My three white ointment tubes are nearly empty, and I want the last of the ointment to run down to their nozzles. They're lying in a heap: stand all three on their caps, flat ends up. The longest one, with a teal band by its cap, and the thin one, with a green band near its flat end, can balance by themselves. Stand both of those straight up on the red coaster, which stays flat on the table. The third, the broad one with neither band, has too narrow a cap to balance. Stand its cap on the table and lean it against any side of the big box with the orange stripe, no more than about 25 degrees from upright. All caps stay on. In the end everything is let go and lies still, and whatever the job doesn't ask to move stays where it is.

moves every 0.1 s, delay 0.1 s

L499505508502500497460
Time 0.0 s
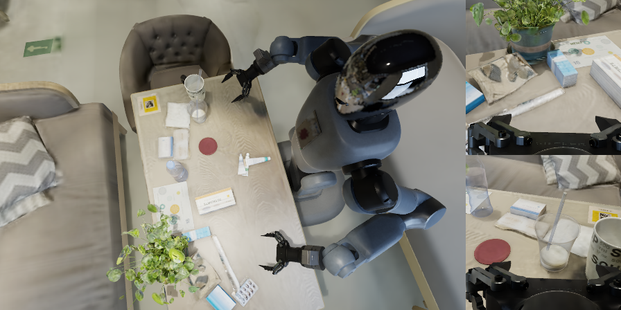C574 R491776397425557466458498591103e638732420 L523780234421561508510500599104e663742270

L498509516503500494460
L495511525504501492460e514466439
L494513531505501491467e515436395
L502522540506502486479e495431384
L503523545507502484489e469450398
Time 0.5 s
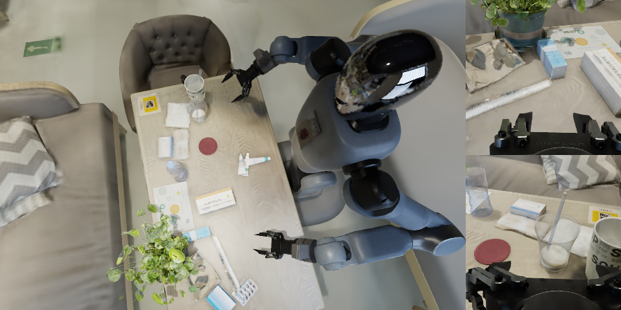C574 R491776397425557466458498591103e638732420 L521785244429569512508491599049e663730247

L502521548506503484500
L501519550505503485500
L500515551505502486500e429503443
L500513551504502486500e426516458
L500510548502502486500
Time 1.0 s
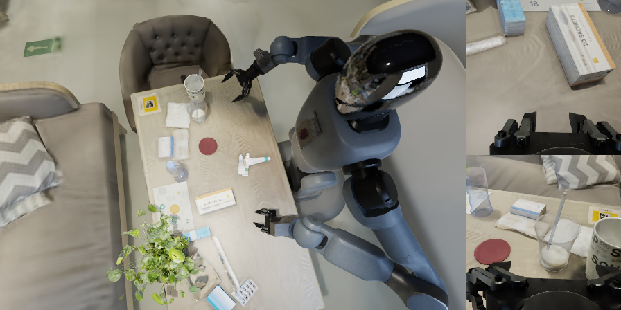C574 R491776397425557466458498591103e638732420 L523797268452585522505478597042e637722209

L499507548502502487500
L499505551501501488500e437557513
L501505550499500488500
L504502552499499488500
L505501550498499488500e403510505
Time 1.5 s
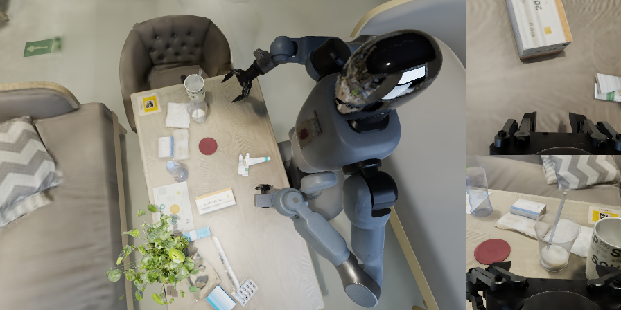C574 R491776397425557466458498591103e638732420 L526801294475594523498476597042e602744211

L507500545496499489500e373464483
L505500535493498491500e367448494
L509496541491497490500e362441524
L510493544489497490500
L509491540489496492500
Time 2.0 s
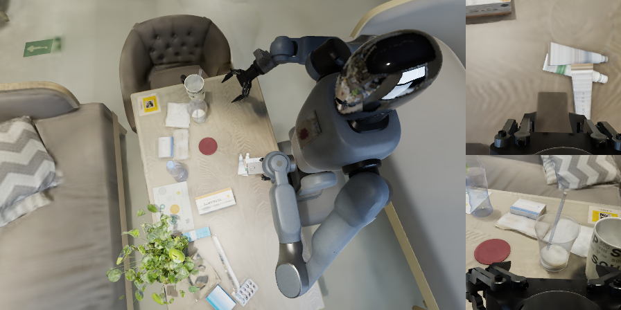C574 R491776397425557466458498591103e638732420 L533800319496599515488485598042e547734218

L511491537489495492500e427456568
L505495525492496495500e456469549
L498500515495498498500
L500503504498499499500
L500501502
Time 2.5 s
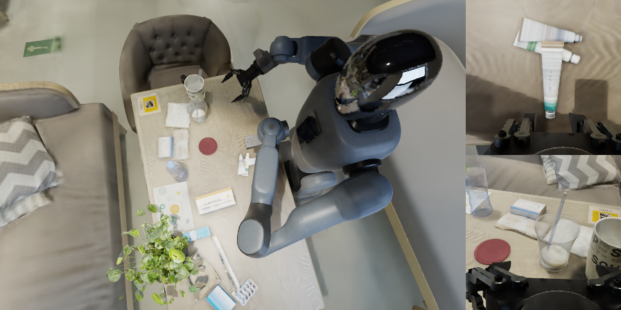C574 R491776397425557466458498591103e638732420 L537797333506600502482499598042e518719243

hold
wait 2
L498507499
L495513498500500499500
L492524496
L489531496e504507498
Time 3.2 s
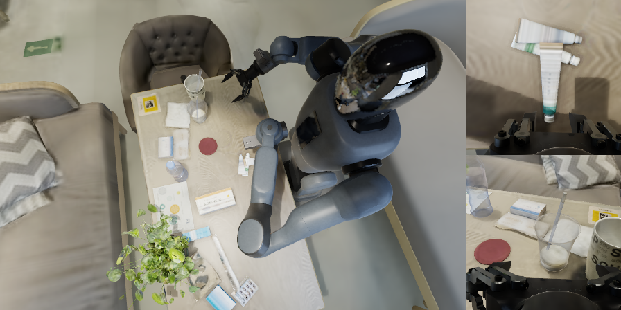C574 R491776397425557466458498591103e638732420 L536801333507600502482499598042e519720243

L491530495e503507499
L492525496499499499500
L496517498
L497512498
L499506499
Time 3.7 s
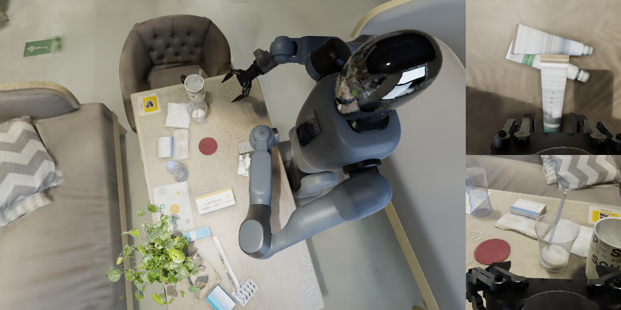C574 R491776397425557466458498591103e638732420 L533812332508600502481500598042e521723242

L500502499
hold
hold
L499501500500500500494
L499501500500500500494
L500501500499500500488
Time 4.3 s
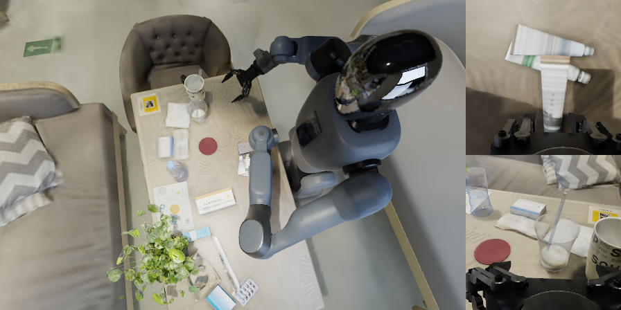C574 R491776397425557466458498591103e638732420 L532813332508600502481500598039e521724242

L500501500500500500488
L500501500500500500488
L500501500500500500488
L500501500500500500488
L500501500500500500488
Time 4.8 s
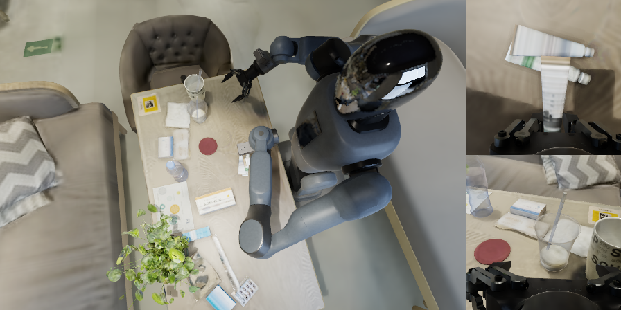C574 R491776397425557466458498591103e638732420 L532814332508600502481500598025e521724242

L497491501501501502494
L493482501502502504494
L475474506508508514494
L460472510514513522504
L459477510514514526500
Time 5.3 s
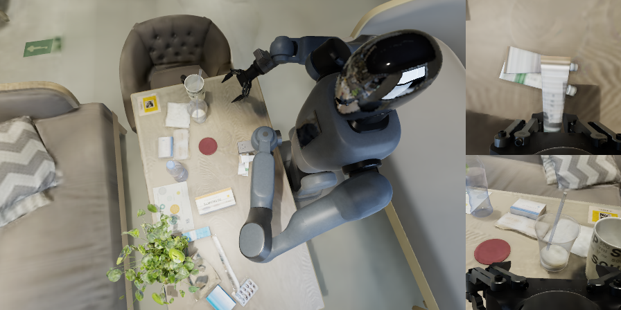C574 R491776397425557466458498591103e638732420 L524807333494599510489490599025e521720238

L459483510513514527500
L461487511511514527500
L460489509510512528500
L461492510508510528500
L460495509506508528500
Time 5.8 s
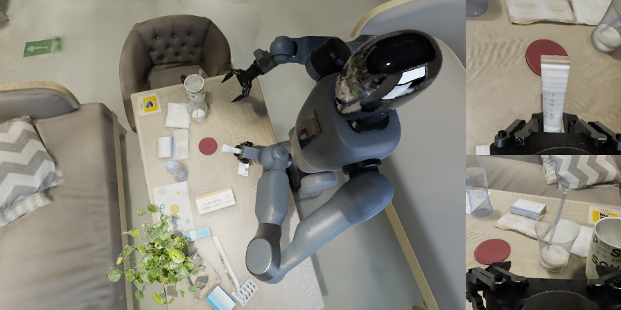C574 R491776397425557466458498591103e638732420 L500798340451579537524472593025e526714227

L458497511504507529500e507520501
L457500510503506529500e508526505
L457503510502504529500
L453503510501502530500
L458508510500501527500
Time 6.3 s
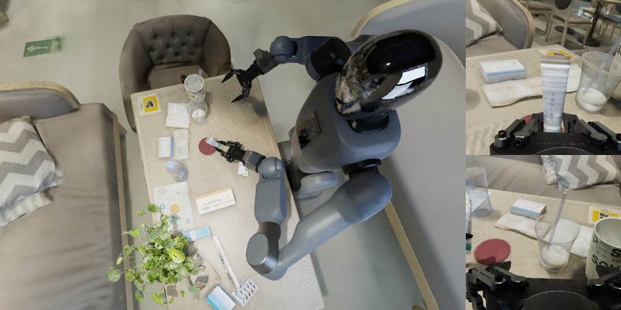C574 R491776397425557466458498591103e638732420 L476794348421534550549488586025e528725231

L461512507499499524500e512541521
L473514504499499515500e517536511
L483516499500498506500
L491505500
L497500501
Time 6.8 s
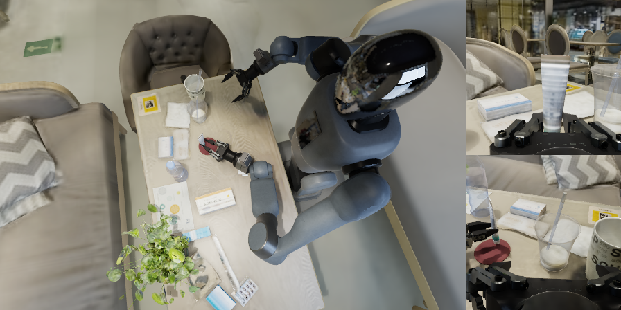C574 R491776397425557466458498591103e638732420 L464800350414515549550500587025e531737238

L499498501
L499498501
L499498501
L499498501
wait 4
L501502501
L502505502
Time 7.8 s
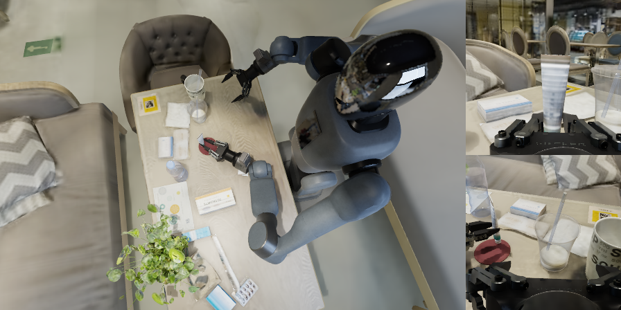C574 R491776397425557466458498591103e638732420 L464799351414514550550500587024e531738239

L502507502
L501507501e514514496
L501505500e517515493
L500506496
L499503498
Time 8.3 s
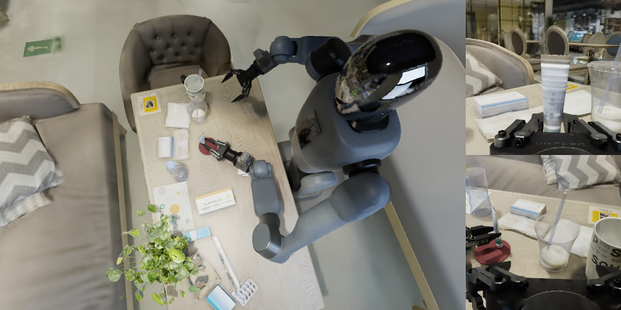C574 R491776397425557466458498591103e638732420 L465802352414514550550500586024e535742239

hold
hold
hold
L500500499500500500521
L500500499500500500521
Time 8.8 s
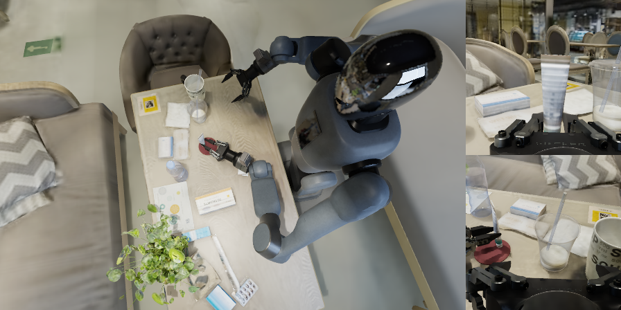C574 R491776397425557466458498591103e638732420 L465802352414514550550500587026e535742238

L500500499500500500516
Le505503497
L508498496502499496500e510503490
L516496492504499493500
L525492495511496481500
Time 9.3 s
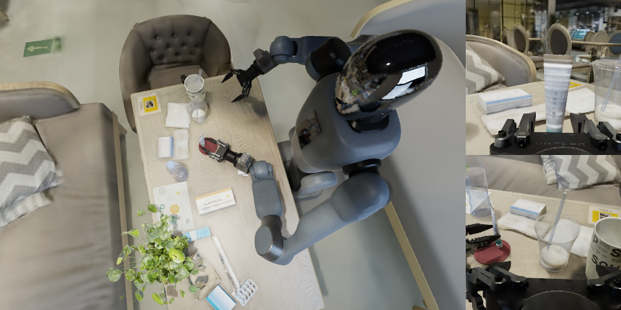C574 R491776397425557466458498591103e638732420 L466802350414516549549497587044e538743236

L528490497516492471500
L527483503519490469500e522507482
L524484504518488468500e524513489
L522487503518484468500
L520486503517482469500
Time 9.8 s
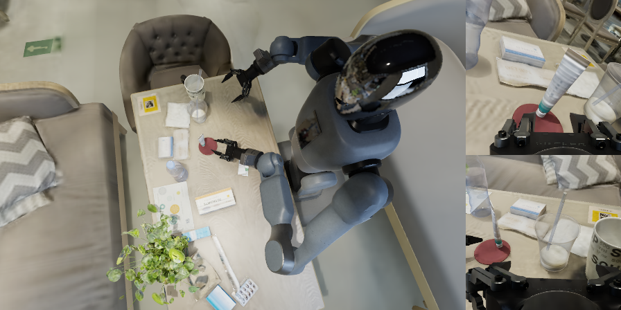C574 R491776397425557466458498591103e638732420 L478800347423549541517454587044e546745229

L520488503517479470500
L517487502518477471500e517526519
L519490501518477471500e522529520
L519492498518475471500
L519491498519475472500
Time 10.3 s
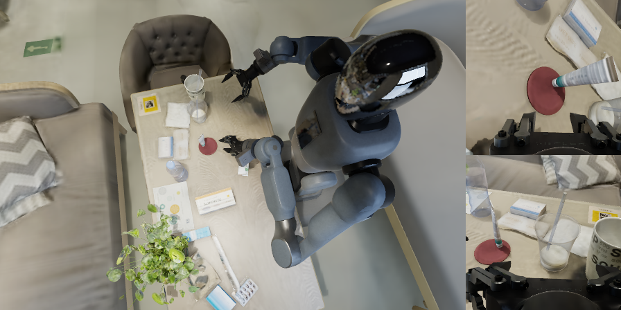C574 R491776397425557466458498591103e638732420 L489797346444576532452439563044e554755236

L518492496520475473500
L519494493521477472500e540526514
L521495492522479472500e548526514
L523498489524482472500
L523499486525486472500
